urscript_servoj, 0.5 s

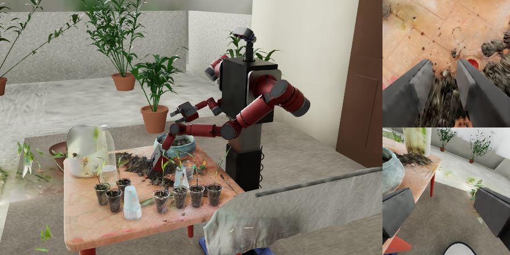R joints 53 -92 79 115 -50 -14 -154, 294 -437 136, 93 0 -36, 11 -95 29, 78. L joints -128 -118 130 -38 13 60 -42, 601 119 44, 48 -9 -87, -17 -99 0, 30. Camera 945 1678 879, -32 -88 -34, -94 34 0
servoj([0.9266, -1.6020, 1.3723, 2.0081, -0.8809, -0.2364, -2.6795]) # right
rq_move(1) # right
servoj([-2.2291, -2.0564, 2.2664, -0.6622, 0.2232, 1.0532, -0.7405]) # left
rq_move(158) # left

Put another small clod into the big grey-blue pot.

servoj([-2.3325, -2.1019, 2.2711, -0.3475, 0.2010, 0.8476, -0.8028]) # left
